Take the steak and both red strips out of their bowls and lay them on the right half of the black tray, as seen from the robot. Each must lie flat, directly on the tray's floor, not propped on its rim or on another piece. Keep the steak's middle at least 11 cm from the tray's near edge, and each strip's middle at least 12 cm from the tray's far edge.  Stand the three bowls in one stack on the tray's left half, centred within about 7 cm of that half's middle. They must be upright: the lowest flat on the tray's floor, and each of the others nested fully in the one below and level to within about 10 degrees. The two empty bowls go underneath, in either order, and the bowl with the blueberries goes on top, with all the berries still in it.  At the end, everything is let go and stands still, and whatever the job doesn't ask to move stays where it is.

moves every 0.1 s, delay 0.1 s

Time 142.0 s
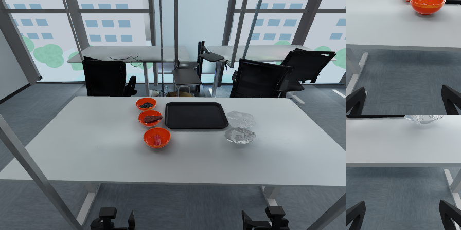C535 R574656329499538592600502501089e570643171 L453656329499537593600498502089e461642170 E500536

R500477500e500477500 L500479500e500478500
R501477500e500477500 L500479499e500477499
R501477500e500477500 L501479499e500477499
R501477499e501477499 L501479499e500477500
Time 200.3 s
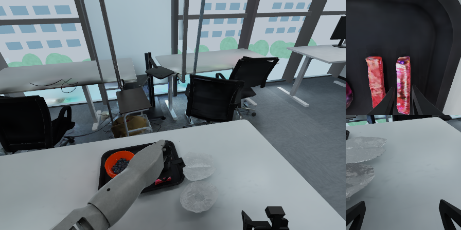C535 R575662325499538592600502500089e570648166 L490689378497599512530513405020e436632278 E500536

L498502495516500506510e504526466
L501503495517500506512
L505504493516501505508
L504504493509501502500e507515478
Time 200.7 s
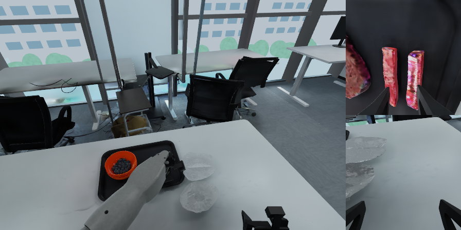C535 R575662325499538592600502500089e570648166 L488688378488592537527539412035e436639268 E500536

L501504494e508509488
L502502496
L502501498
L501502498
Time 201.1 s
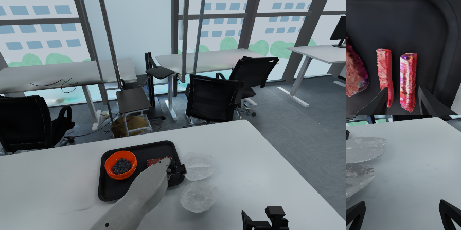C535 R575662325499538592600502500089e570648166 L488689377488591540527542413036e438642263 E500536

L501501498
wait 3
L500500501
L500501501
L500502502e516506494
